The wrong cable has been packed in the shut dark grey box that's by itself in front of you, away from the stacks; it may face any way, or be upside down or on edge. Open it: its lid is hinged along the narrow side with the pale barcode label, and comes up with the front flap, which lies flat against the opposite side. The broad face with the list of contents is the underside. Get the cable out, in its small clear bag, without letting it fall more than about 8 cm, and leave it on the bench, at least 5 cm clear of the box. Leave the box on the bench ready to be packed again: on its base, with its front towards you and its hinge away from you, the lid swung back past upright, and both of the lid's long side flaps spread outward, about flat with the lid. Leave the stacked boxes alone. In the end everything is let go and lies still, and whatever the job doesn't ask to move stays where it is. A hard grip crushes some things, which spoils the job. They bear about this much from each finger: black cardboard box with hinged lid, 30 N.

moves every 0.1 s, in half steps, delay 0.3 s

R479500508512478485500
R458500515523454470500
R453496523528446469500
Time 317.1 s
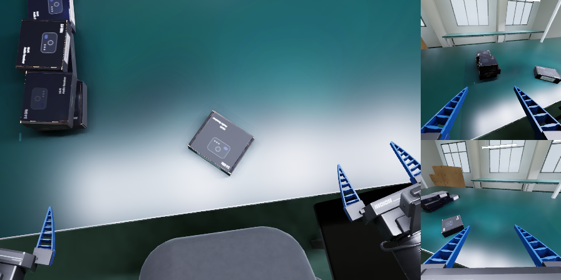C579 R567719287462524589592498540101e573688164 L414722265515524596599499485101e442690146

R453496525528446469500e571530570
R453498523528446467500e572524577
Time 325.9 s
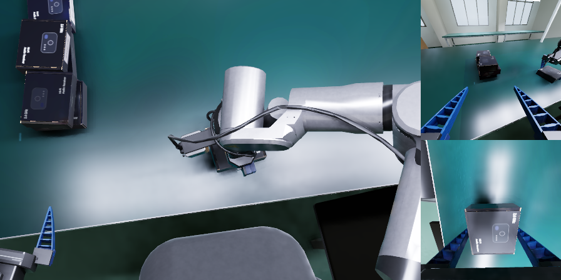C579 R511757299500600500471500596095e569660286 L416723266516527595599499483101e439690147

R534408518504502504500 L583506546485534506500
R558420523503504508500 L586506544489534509500
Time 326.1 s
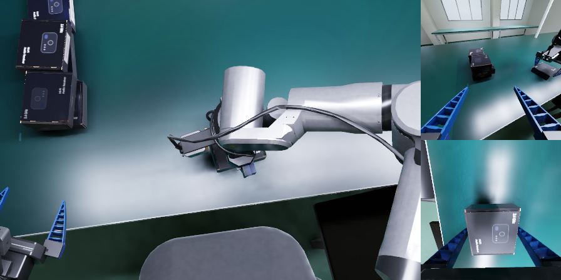C579 R512755298500600499471501596100e570658286 L424723271526532591596500473101e429689148

R585444536503512523500 L590512538495534509500
R595460549506520535500 L596512537503536510500
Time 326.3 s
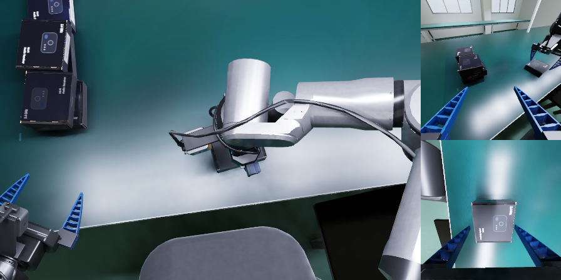C579 R514745299499600500471500596100e575654284 L432724276535538585593499462101e419690152

R611474553504526537500 L601520534503536510500
R605478550504526537500 L605526530505538511500
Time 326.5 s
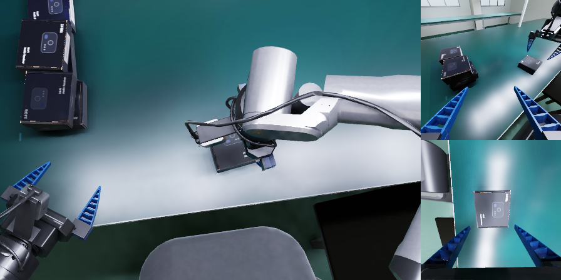C579 R521739302491600501473496596100e586649279 L441726280544542580587501452101e412693159

R609478553504528535500 L608528526507538511500
R609478553504526535500 L606530524505536511500
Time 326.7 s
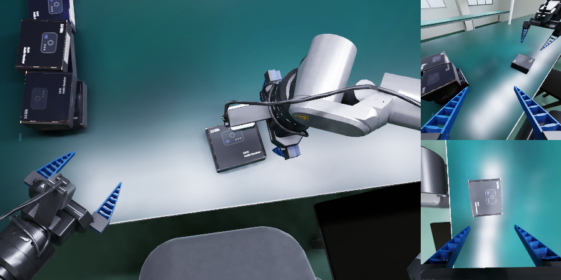C579 R532736307477597503481492598100e598646270 L451728283552543574581505441101e409698167

R609478555504526537500 L606526524505536511500
R611480553504528537500 L604526524505536511500
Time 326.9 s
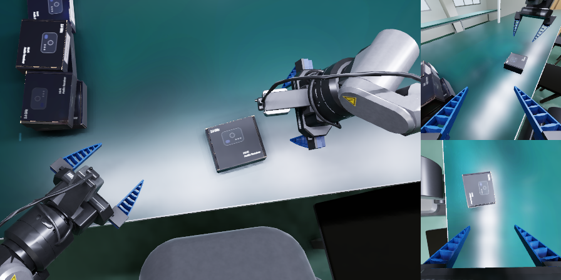C579 R541734312464593507491489599100e606644262 L462731286559544567571509431101e407702175

R613480553504528535500 L606528524505536511500
R611480553502526534500 L606528526507536511500
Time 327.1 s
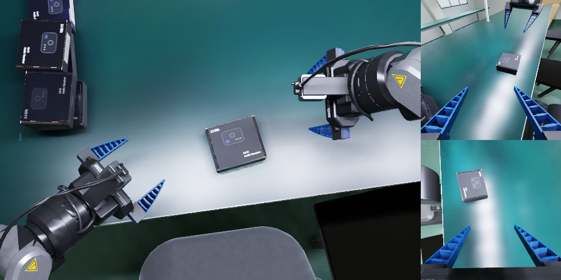C579 R551731318452587512500487599100e611643255 L473735288566546560561513422101e407707184

R609480553502526536500 L606528524507538511500
R607480552504524537500 L604530524505538511500
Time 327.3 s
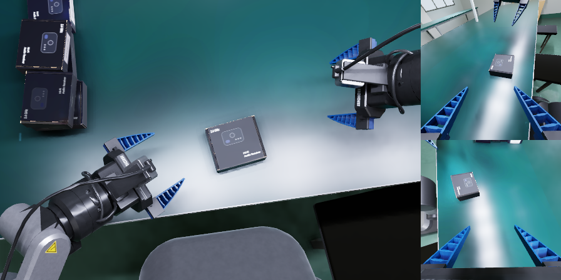C579 R562728323442579518510485598100e613644252 L483738290571548552550516415101e409710195

R565492531502516520500 L563516515503522506500
R521500512501506506500 L522500504502506502500
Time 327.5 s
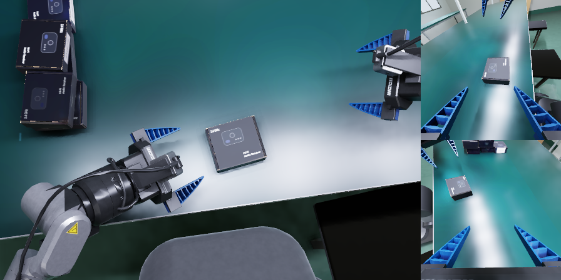C579 R572726328433571524520487597100e613648253 L494741292575550543538520410101e412713205

R496496504
R500496502
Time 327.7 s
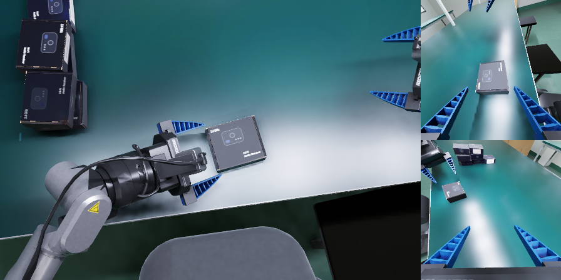C579 R581725332430565529528488595100e612652254 L502743294578551536529522407101e414713212

R500496502
R498496502
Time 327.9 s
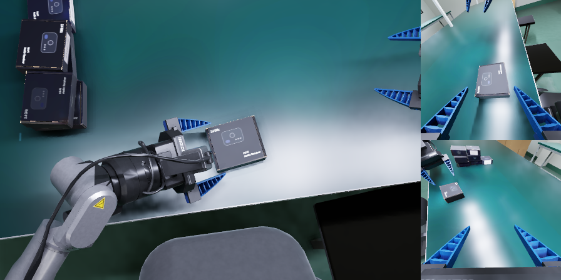C579 R581725332429564529527488595100e611653255 L501743294578551537529523407101e415714213

hold
hold
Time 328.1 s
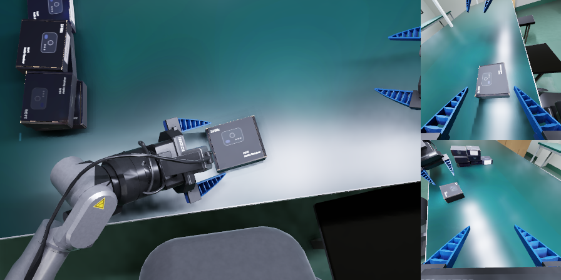C579 R580725332429564529528488595100e611654255 L502743294578552537529523407101e415714214

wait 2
L517510506
L531520514
L538522516498502500500
L538522516
L522524517
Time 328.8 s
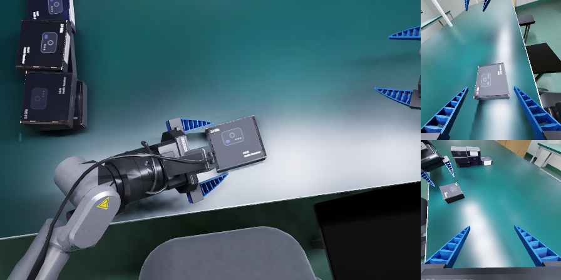C579 R580725332429564529528488595100e611654255 L505745295578552536529522407101e417714215

L504528517
L497528510
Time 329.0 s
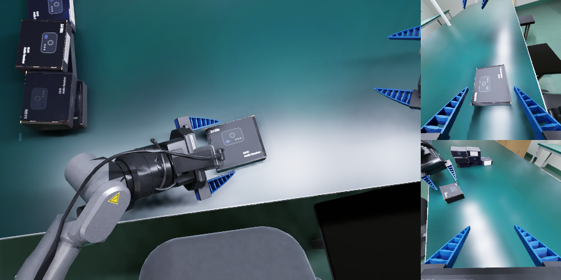C579 R580725332429564529527488595100e611654255 L508747297578552535528522407101e420715217

L500524504
L500514500
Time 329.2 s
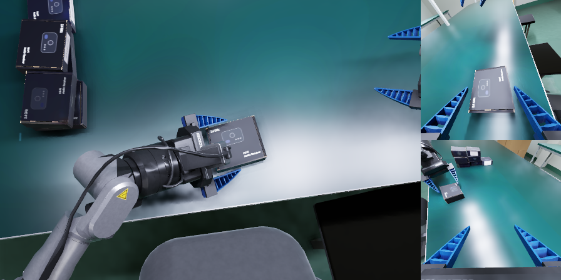C579 R580725332429564529527488595100e611654255 L509750298578552535528522406101e421716218

L498506500
L500502500500500498495
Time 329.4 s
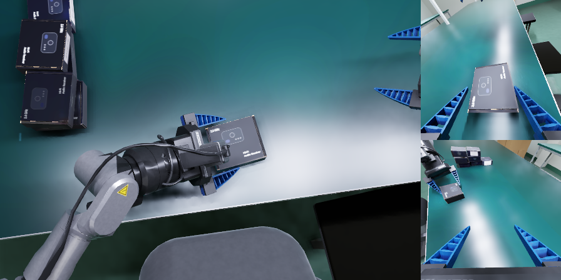C579 R580725332429564529527488595100e611654255 L509752299578552535527523407101e422716218

L500502500500500498495
L498502500500500500495
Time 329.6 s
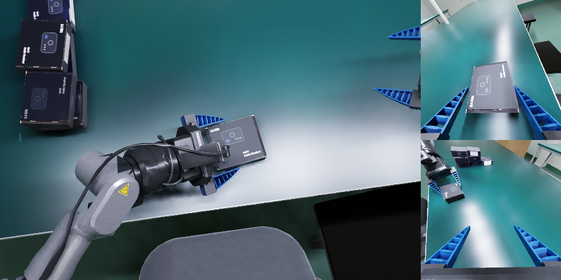C579 R580725332429564529527488595100e611654255 L509753299578552535528522407101e422716218

L498502502500500500495
L498502500500500500495
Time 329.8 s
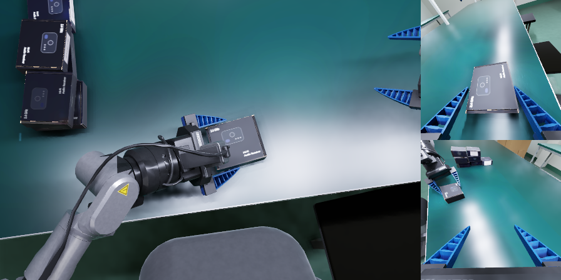C579 R580725332429564529527488595100e611654255 L509753299578551535527522406098e422716218

L498502500500500500495
L500502500500500500495
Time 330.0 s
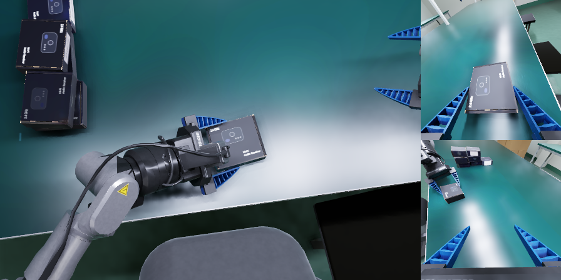C579 R580725332429564529527488595100e611654255 L509753299578551535527522406096e422716218

L500502500500500500509
hold
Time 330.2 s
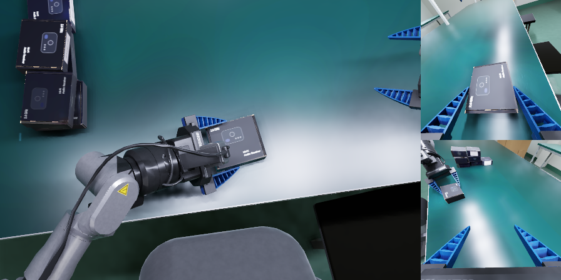C579 R580725332429564529527488595100e611654255 L509753299578551535527522406096e422716218

hold
hold
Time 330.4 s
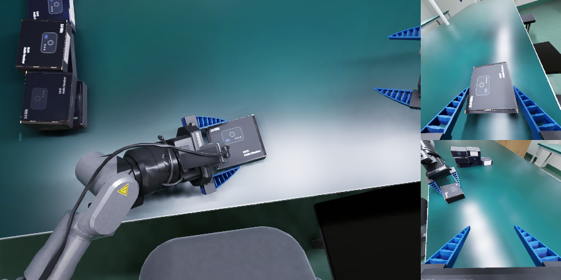C579 R580725332429564529527488595100e611654255 L509753299578551535527522407096e422716218

L500494500486500496500
L500488498473500493500
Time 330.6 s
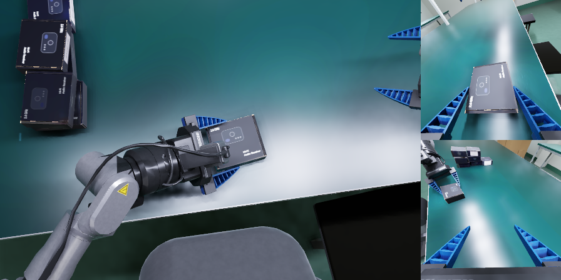C579 R580725332429564529527488595100e611654255 L509753299578551535527522407096e422716218

L500486498467500492500
L500484500467500490500
L500484502467502490500
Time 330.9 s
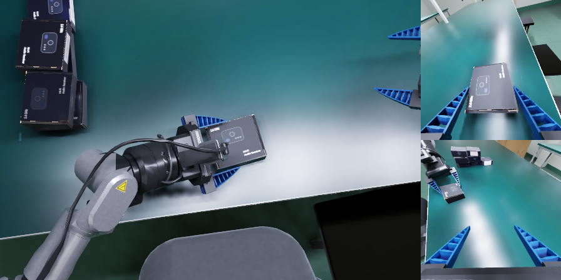C579 R580725332429564529527488595100e611654255 L509752298580552530528512405096e422715221

L500484502469502490500
L500484504469500490500
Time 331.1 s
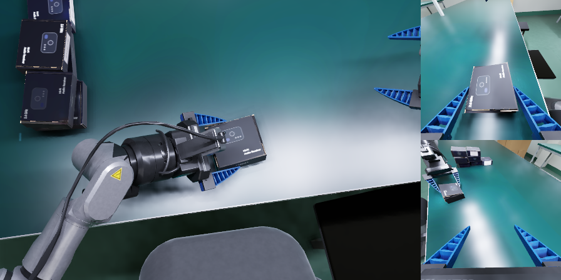C579 R580725332429564529527488595100e611654255 L509750298581553524529499404096e422714225

L502482504467500490500e497480544
L502490504480500496500e495484530
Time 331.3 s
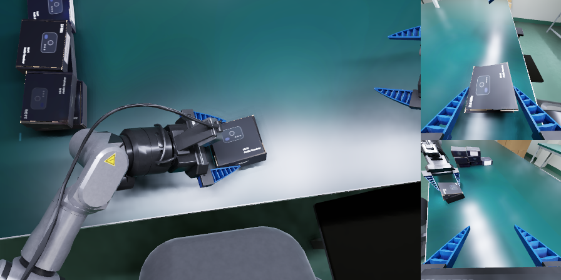C579 R580725332429564529527488595100e611654255 L509749298583552517528487405097e423713228

L500496502
hold
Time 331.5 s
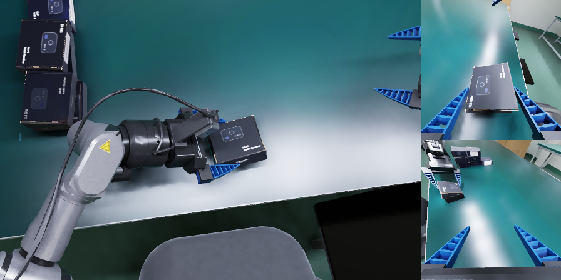C579 R580725332429564529527488595100e611654255 L509748298586551511528474408097e423711232

hold
hold
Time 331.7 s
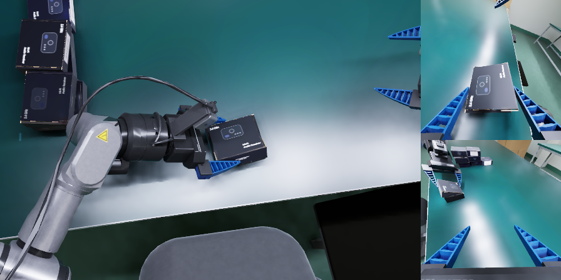C579 R580725332429564529527488595100e611654255 L509747299586551510528472408097e422710234

L500498500502502500514
L500498500502502500505
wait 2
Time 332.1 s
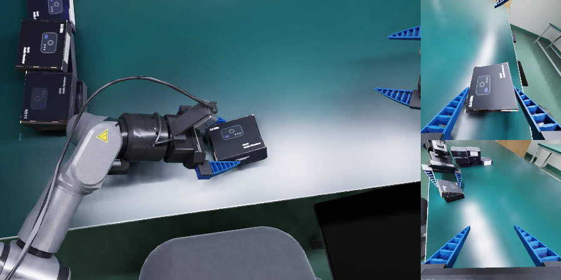C579 R580725332429564529527488595100e611654255 L509747298585551510527472408098e422710234

hold
hold
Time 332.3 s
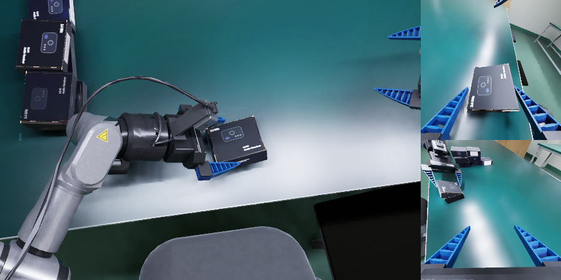C579 R580725332429564529527488595100e611654255 L509747299585551510527472408100e422710234

L465492492
L430488482
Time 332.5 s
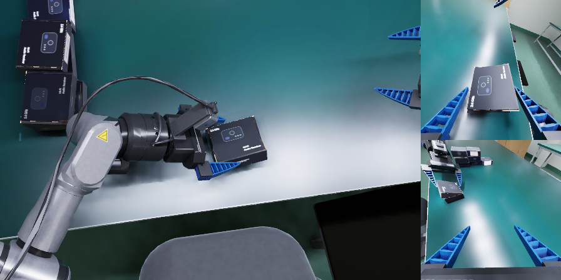C579 R580725332429564529527488595100e611654255 L509747299585551510527472408100e421710234

L427506484513496495500
L445522486527496489500
L463544486538494482500
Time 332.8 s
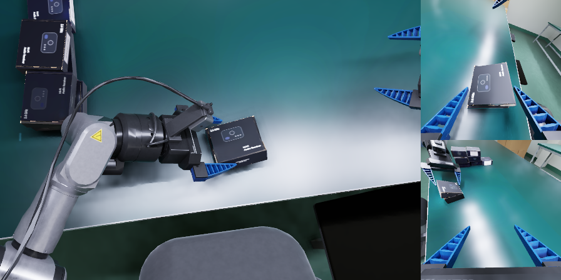C579 R580725332429564529527488595100e611654255 L502746297586551509526473407100e418710231

L473556489547492479500
L487540488524494487500
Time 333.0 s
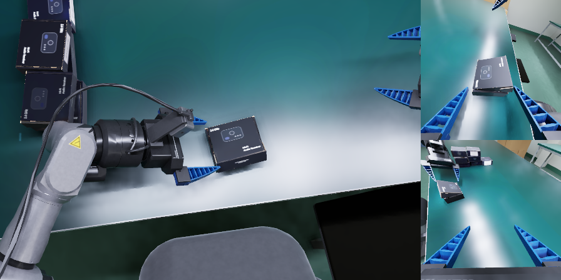C579 R580725332429564529527488595100e611654255 L497747296587546515526482405100e416711225

L494514495502496496500
L502496502
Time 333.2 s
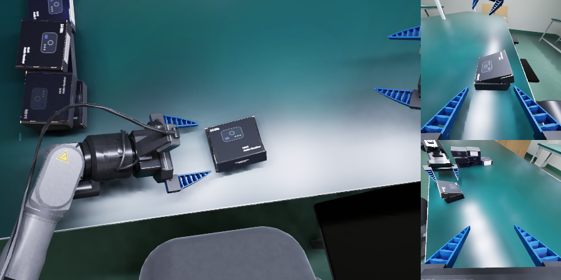C579 R580725332429564529527488595100e611654255 L494752295590536524526499403100e417714217

hold
hold
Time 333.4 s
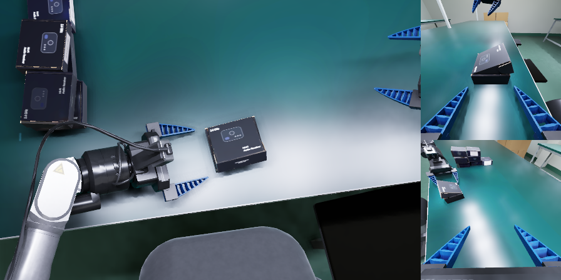C579 R580725332429564529527488595100e611654255 L493754294590534526528499404100e418715214

hold
hold
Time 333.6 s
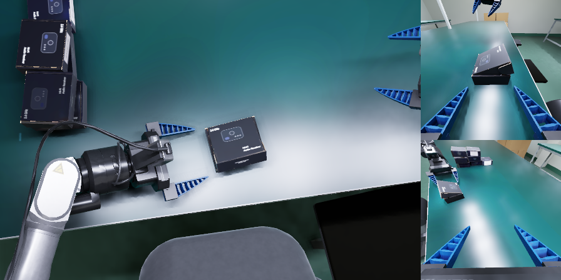C579 R580725332429564529527488595100e611654255 L494754294590534526528500404100e418715214

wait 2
L525500509500502500500
L553500516500504500500
L559490517
L549482514
L526456515497502508500
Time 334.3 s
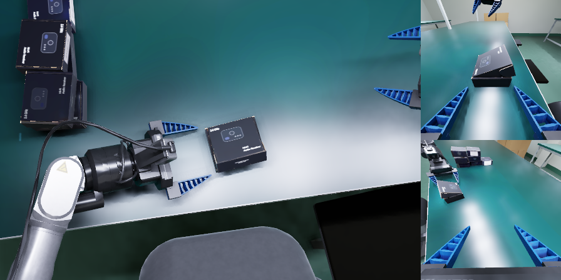C579 R580725332429564529527488595100e611654255 L498754296591534525527500404100e420715216

L512434517496502516500
L495424530500496514500
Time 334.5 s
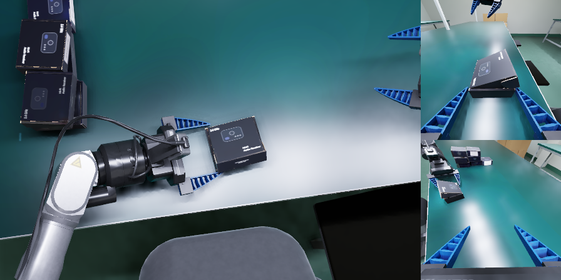C579 R580725332429564529527488595100e611654255 L503753297591534525527500404100e422716219

L488428533501490508500
L481436544501486506500
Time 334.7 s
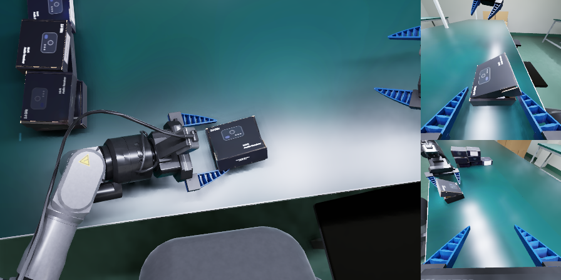C579 R580725332429564529527488595100e611654255 L505746299589539524527498404100e421714222

L476442554501484506500
L473454565499484508500
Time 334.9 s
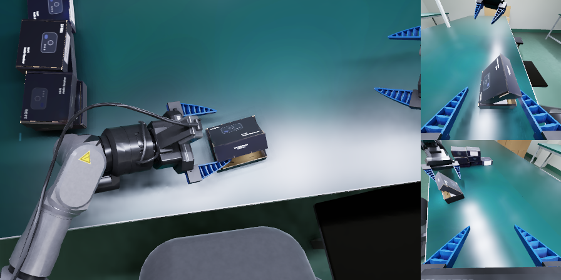C579 R580725332429564529527488595100e611654255 L504739303587542527531498405100e418712224

L472466571499484508500e491476545
L471486577499482508500
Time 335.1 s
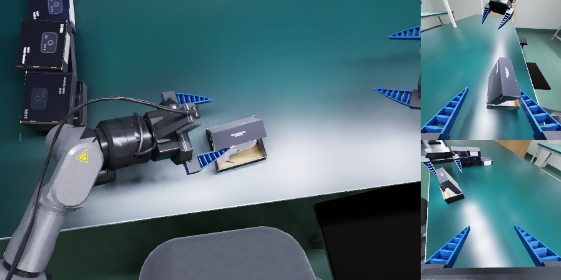C579 R580725332429564529527488595100e611654255 L501733308584544532536499407100e417711228

L469500579497482506500
L476512566495486508500
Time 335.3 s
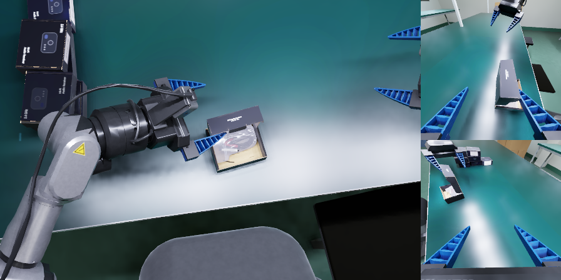C579 R580725332429564529527488595100e611654255 L499729315581546537542499409100e417709232

L486518555495488508500
L511516513487488523500
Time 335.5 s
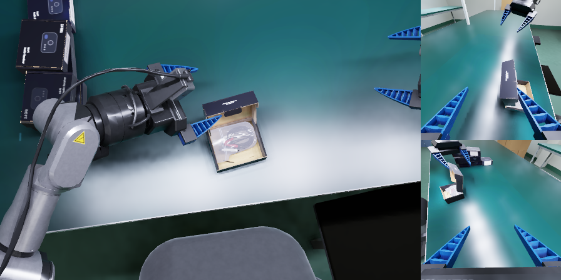C579 R580725332429564529527488595100e611654255 L495729323577548541548499412100e417707236

L529510477478486538500
L543510475477490540500
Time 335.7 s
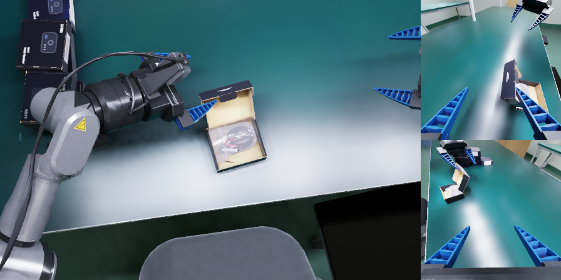C579 R580725332429564529527488595100e611654255 L494731329574551544552500414100e418705239

L542526489475488539500
L548534505481492528500
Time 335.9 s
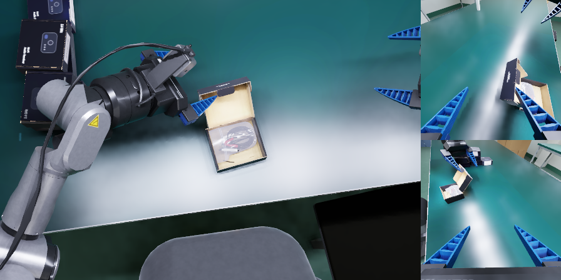C579 R580725332429564529527488595100e611654255 L496733327563565543557498418100e421703244

L558528519490496517500e550454558
L552528524493496507500e535456546
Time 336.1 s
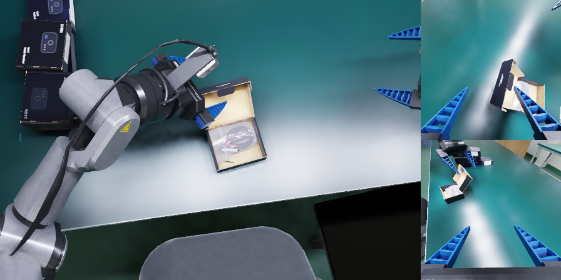C579 R580725332429564529527488595100e611654255 L499736325551577539562499421100e426700250

L549520526
L542518523
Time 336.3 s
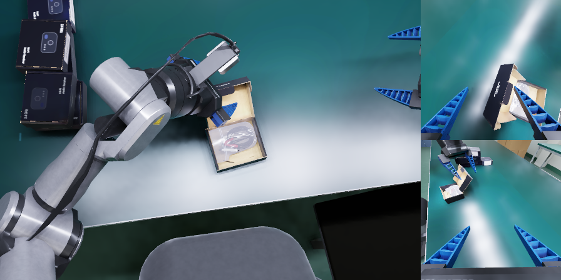C579 R580725332429564529527488595100e611654255 L506739327546581537564499423100e431696256

L538514520
L488502499e479484508
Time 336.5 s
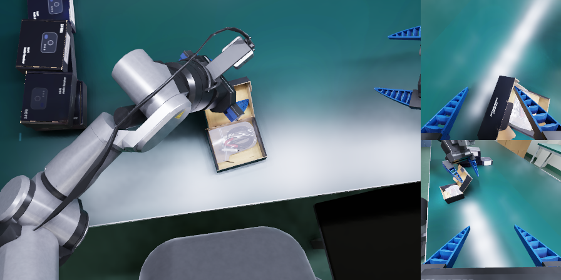C579 R580725332429564529527488595100e611654255 L510742330545582536564499423100e435693259

L444488476e430492494
L410494476
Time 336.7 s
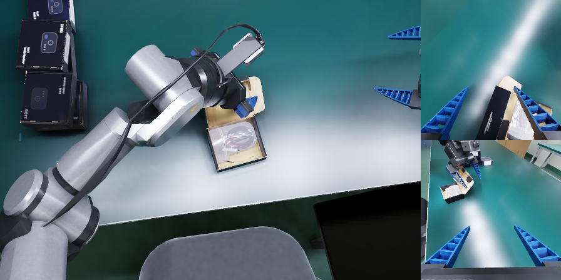C579 R580725332429564529527488595100e611654255 L515743332545582536563499423100e438692260

L410504476
L413508482
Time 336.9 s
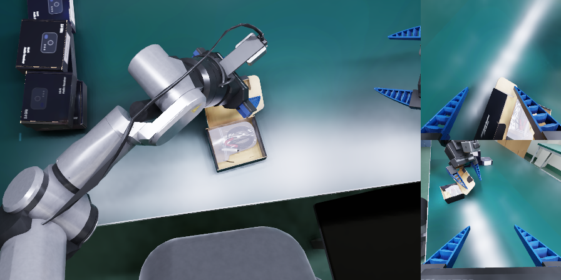C579 R580725332429564529527488595100e611654255 L510741330545581537563499423100e433691260

L421508483
L433514488
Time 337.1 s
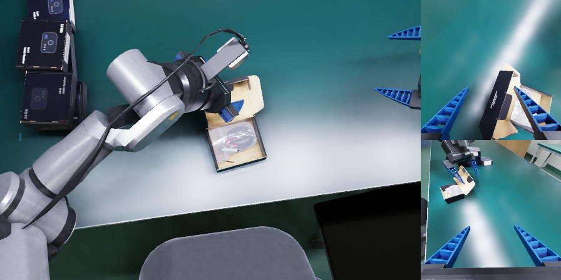C579 R580725332429564529527488595100e611654255 L501741327545582536563500422100e425691257

L442516494
L443510490
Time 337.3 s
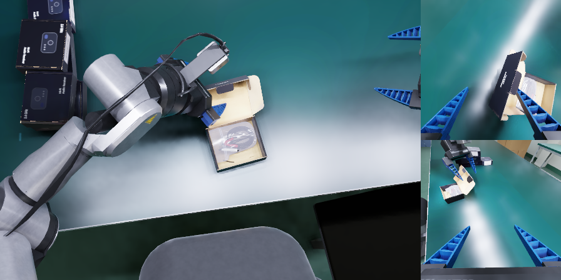C579 R580725332429564529527488595100e611654255 L493742326545582536563500422100e419692254

L437504485
L447502472505504494500
